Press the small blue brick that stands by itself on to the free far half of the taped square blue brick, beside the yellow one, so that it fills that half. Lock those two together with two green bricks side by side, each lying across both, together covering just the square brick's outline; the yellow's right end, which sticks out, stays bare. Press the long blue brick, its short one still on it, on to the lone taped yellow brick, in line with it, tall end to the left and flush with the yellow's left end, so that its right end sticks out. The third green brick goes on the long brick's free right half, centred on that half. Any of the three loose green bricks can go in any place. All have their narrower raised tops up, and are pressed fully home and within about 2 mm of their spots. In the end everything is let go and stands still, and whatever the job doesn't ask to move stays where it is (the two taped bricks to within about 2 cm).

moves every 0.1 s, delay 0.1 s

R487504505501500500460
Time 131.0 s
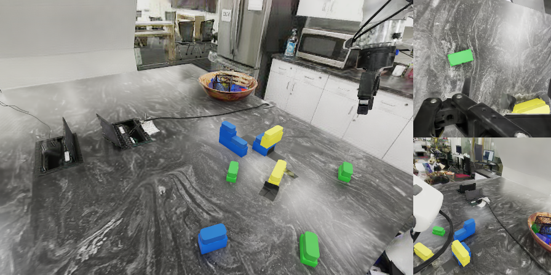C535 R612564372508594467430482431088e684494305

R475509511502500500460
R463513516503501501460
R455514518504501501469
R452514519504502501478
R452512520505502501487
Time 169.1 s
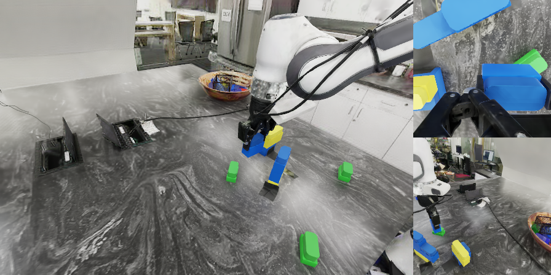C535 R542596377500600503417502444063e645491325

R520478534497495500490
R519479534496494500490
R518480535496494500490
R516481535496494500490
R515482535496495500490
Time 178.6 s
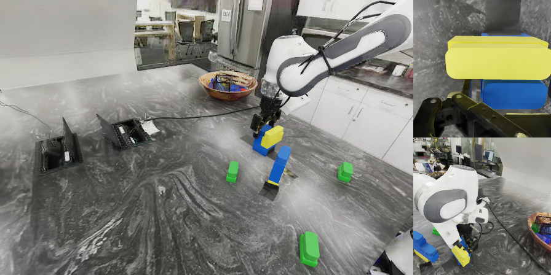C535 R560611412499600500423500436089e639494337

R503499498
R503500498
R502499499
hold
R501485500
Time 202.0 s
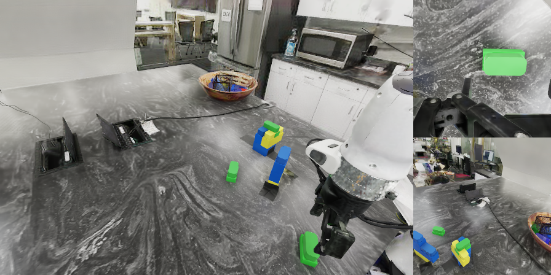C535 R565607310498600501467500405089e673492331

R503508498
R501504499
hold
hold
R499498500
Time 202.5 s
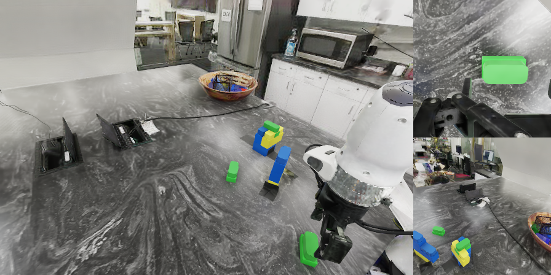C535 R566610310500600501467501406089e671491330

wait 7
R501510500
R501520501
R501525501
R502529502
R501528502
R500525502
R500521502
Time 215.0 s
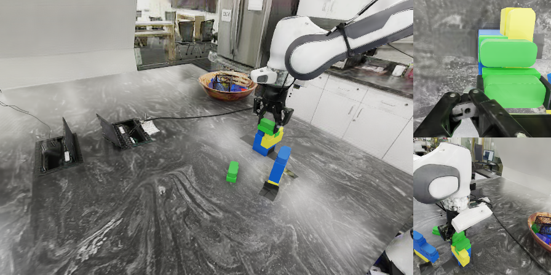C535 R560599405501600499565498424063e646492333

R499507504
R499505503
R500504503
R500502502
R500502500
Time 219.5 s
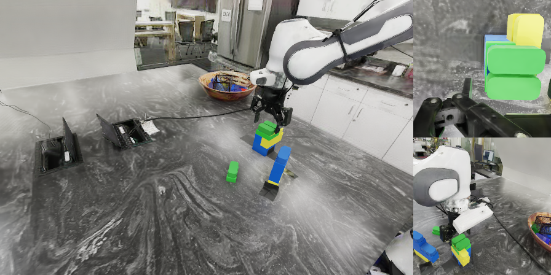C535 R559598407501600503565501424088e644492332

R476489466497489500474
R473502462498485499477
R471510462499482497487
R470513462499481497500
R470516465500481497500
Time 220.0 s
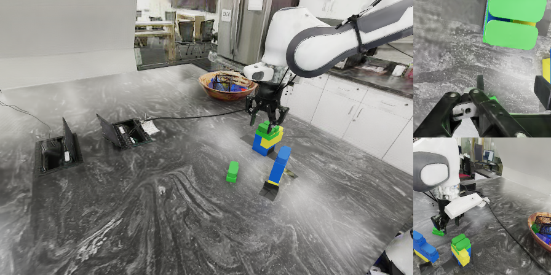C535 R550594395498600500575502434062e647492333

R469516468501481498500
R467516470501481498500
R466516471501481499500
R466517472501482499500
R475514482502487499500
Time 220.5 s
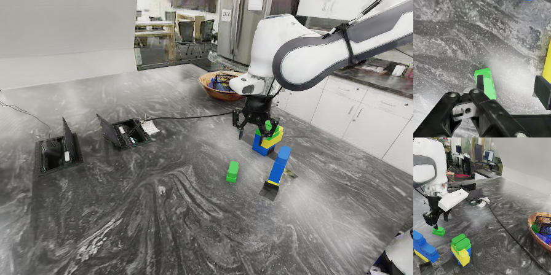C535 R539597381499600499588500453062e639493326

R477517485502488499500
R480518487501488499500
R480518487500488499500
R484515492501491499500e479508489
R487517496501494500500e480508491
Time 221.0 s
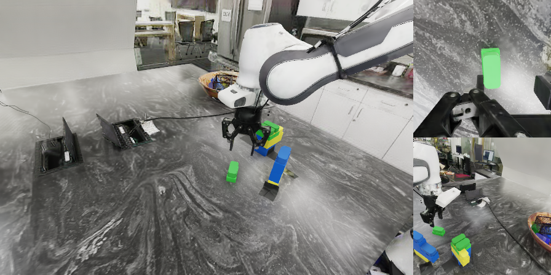C535 R532601373500600499594500467062e631494321

R490518499500496500500
R493518500
R494518500
R494518499500498500500
R493518499
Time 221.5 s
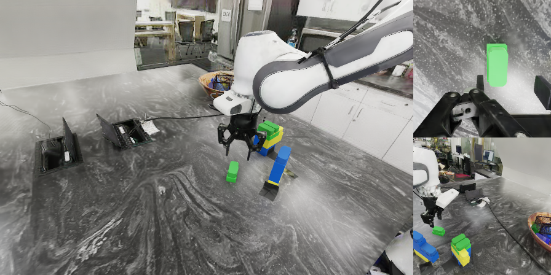C535 R529605372500600500596500471062e628496319

R493518498
R494517499500498500500
R496515500
R497512501
R498510501
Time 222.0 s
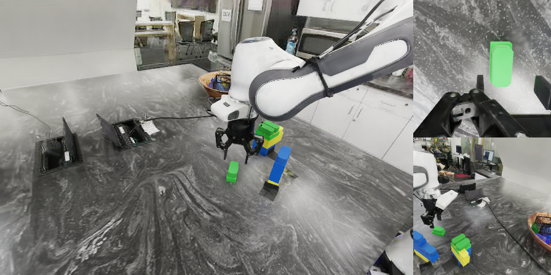C535 R528608371500600501596500472062e625497318

R498509501
R498509501
R498508502
R499507502
R499504501
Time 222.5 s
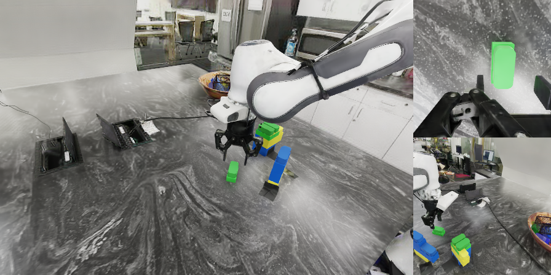C535 R527609371500600500596500473062e624497317

hold
hold
R499497499
R499497500
R500497499
R500498499
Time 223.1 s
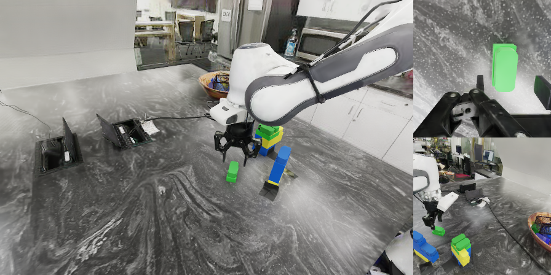C535 R527610371500600501596500473062e623498316

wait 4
R501510499
R501518499
R502524499
R502527501
R501527503
R501524503
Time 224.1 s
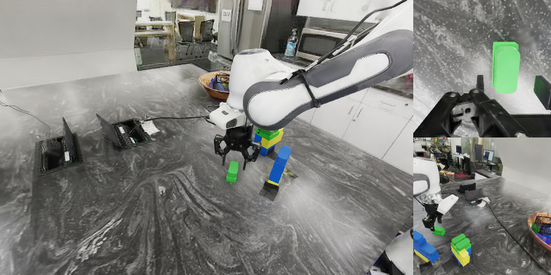C535 R527615370500600499596500473062e621499316

R500521503
R500516503
R500514503
R501514503
R501515503
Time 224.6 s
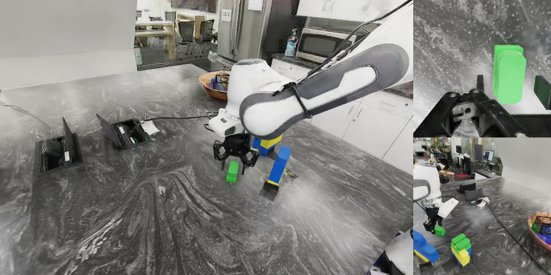C535 R527619370500600499596500473062e618501315

R501515503
R501512503
R501510503
R501507502501499500460
R501506502501499500460
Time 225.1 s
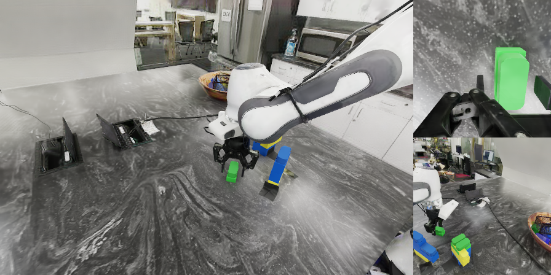C535 R527622371500600499596499473061e617501315

R501506502501499500460
R501506502501500500460
R501506502501500500460
R501504501501500500469
R501504501501500500470
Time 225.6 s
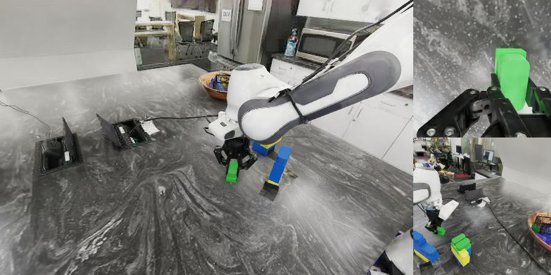C535 R527622371500600500596500473031e617501315

R501504501500500500470
R501504501500500500470
R501504501
R501504501
R501504501
R501504501
R501504501
R501504501
R501504501
R501504501
R501504501
R501504501
R501504501
R501504501
R501504501
R501504501
R501504501
R501504501
R501504501
R501490501
R501476501
R501463501501502500490
R502450501501503500490
R509443498499505499490
R515441497498507499490
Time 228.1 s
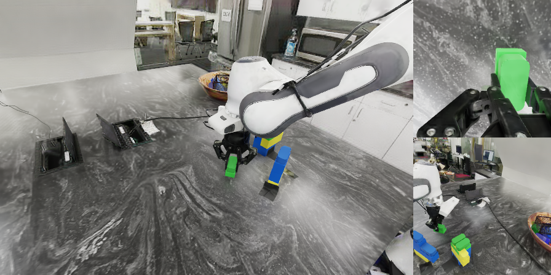C535 R526616372499600501596502473031e620500316

R525444499498507498490
R532448500498508498490
R538454501498508498490
R542459500497508499490
R546464499497507499490
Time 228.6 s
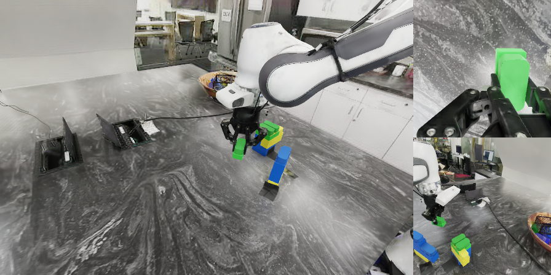C535 R533598375500600503594501465031e635494324

R549467498496507500490
R549469498496507500490
R549470498496507500490e571501537
R550471500497508500490e568504530
R550472503498508500490
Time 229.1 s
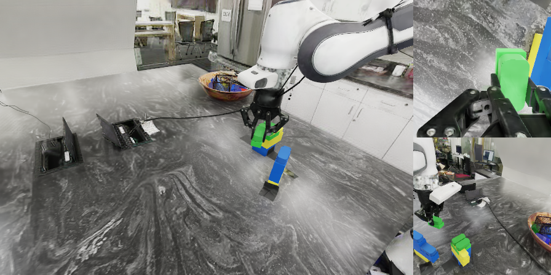C535 R545588377500600501592501460031e654491334

R551475505499508500490
R552478505499508499490
R553488504500508499490
R553498504500508499490
R542513501500506499490
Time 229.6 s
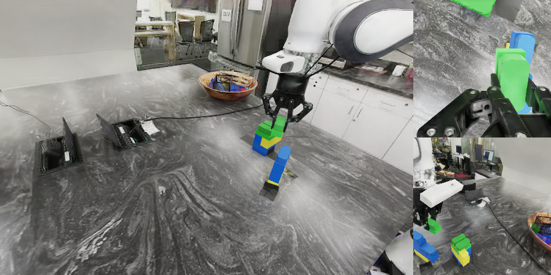C535 R560581379499600499588501453031e671493339

R532523498500505499490
R521526496501504499490
R512521498502503499490
R507518500502503499490
R505515502502503499490
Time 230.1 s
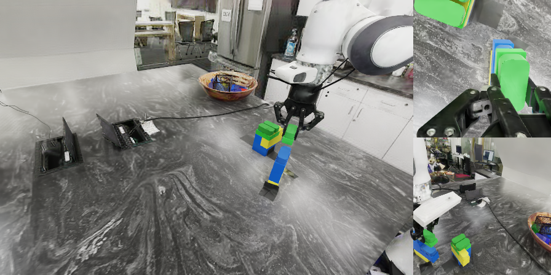C535 R568588378499600498587500451031e680495341

R505515504502503499490
R505515505502503499490
R505514506502503499490
R504514506502503499490
R504513506502503498490
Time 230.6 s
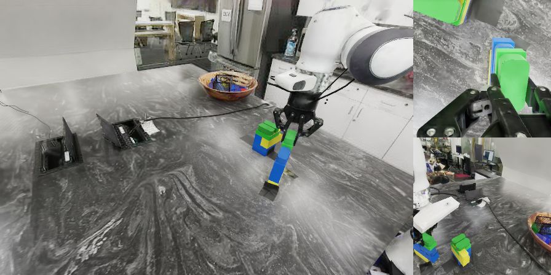C535 R568592376498600498587500450031e680495341

R504512506502503498490
R504509506502503498490
R503507506502502498490
R503505506502502499490
R503504507502502499490
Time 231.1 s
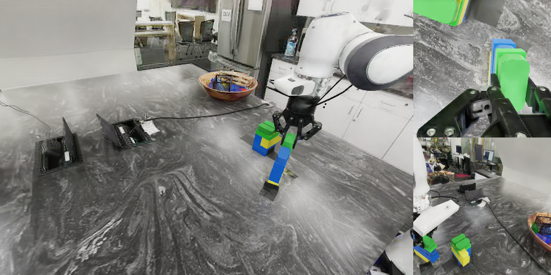C535 R569594376499600498587500450031e679495341

R503503507502502499490
R504503507502502498490
R503503505
R502501502
R501500500
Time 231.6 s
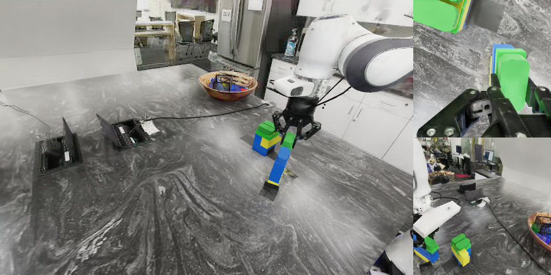C535 R569595378499600499586500449031e679495341

hold
hold
hold
hold
hold
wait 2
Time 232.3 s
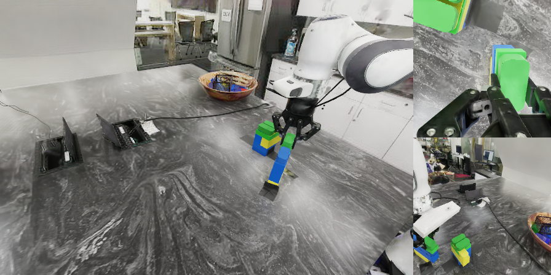C535 R569596378500600500586500449031e678495341

hold
hold
hold
hold
hold
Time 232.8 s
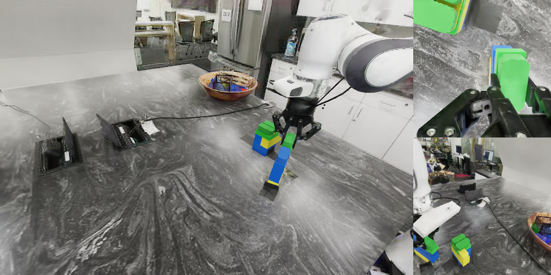C535 R569595378500600500586500449031e678495341

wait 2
R498503497
R497506494
R497508493
R497510493
R498511495
R498511497
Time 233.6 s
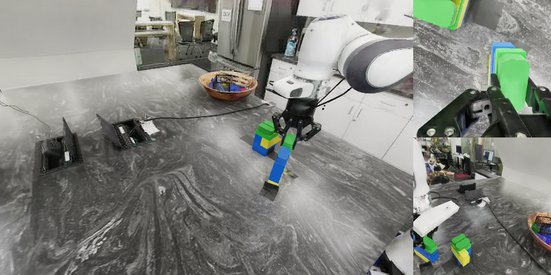C535 R569596376501600499586499450031e678495342

R498510499
R497509499
R497509500
R496508500
R497508500
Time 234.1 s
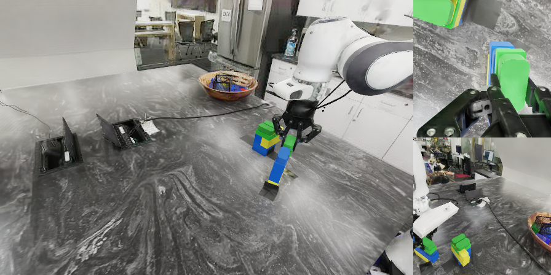C535 R569597376501600499586499449031e678495342

R498506499
R498504499
hold
hold
R500500500
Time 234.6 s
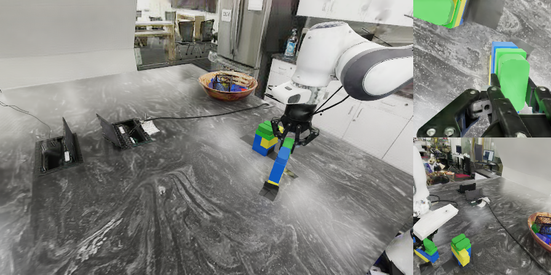C535 R569599376500600500586500449031e677495341

R500501500
R500503499
R500506499
R500508499
R500507499
R500507499
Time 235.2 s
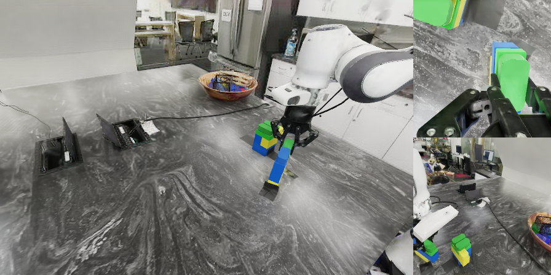C535 R569601376500600500586500449031e676495341

R500508499
R500506499
R500508499
R500510499
R500508499
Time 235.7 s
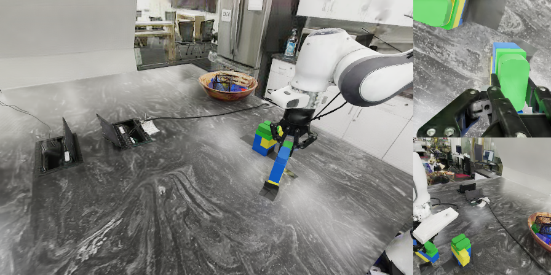C535 R568603376500600500586500448031e675494341

R500506499
R500506499
R500506499
R500506499
R500506499
R500506499
R500506499
R500506499
R500506499
R500506499
R500506499
R500506499
R501503499
R501501499
R501501499499500500526
R501501499499500500526
R501501499499500500526
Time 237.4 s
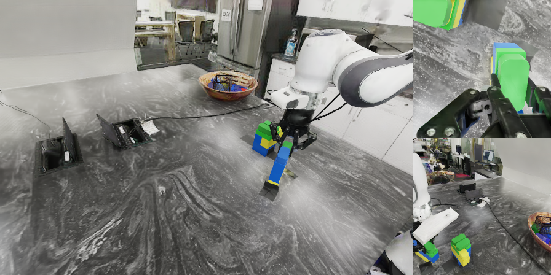C535 R568603376500600500586500448038e675494341

R500500499499500500518
R499498499499500500509
R499498499
R499498500
R499498500
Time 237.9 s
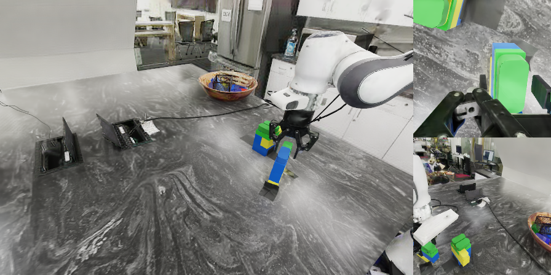C535 R569604376500600499585500448057e675494341

R499498501
R500498501
R500498501
R500498501
hold
R500485500
R501472500
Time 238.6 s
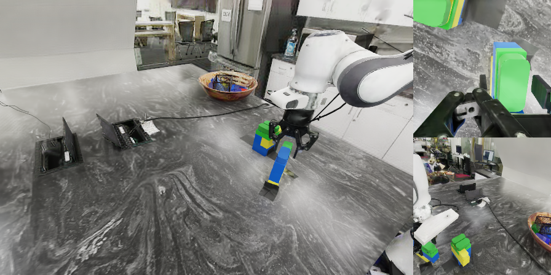C535 R568603376499600499585500448057e675494341

R502459499
R503451498
R504449498
R506449499
R507464499
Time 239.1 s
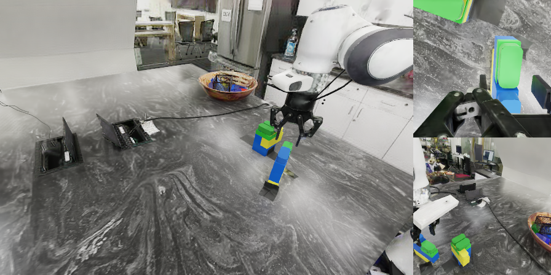C535 R567589376500600499586500449057e678495341

R507478499
R507491499
R508498499
R507499499
R507499500
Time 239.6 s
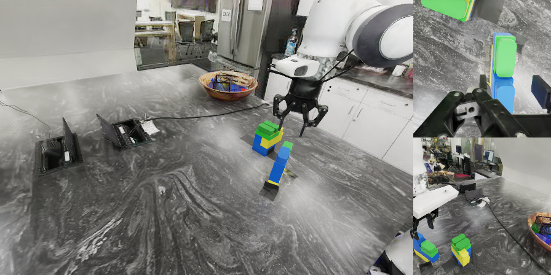C535 R567583376499600499586500450057e681496342

R506499500
R504499499
R502500499
hold
hold
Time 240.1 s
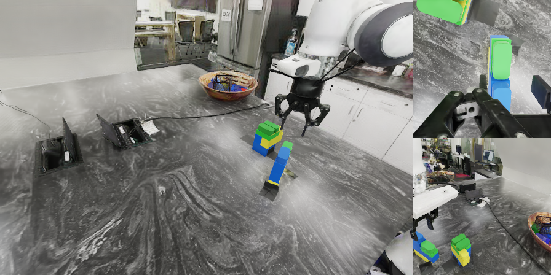C535 R568582376500600499586499448057e681496341

hold
hold
hold
hold
hold
hold
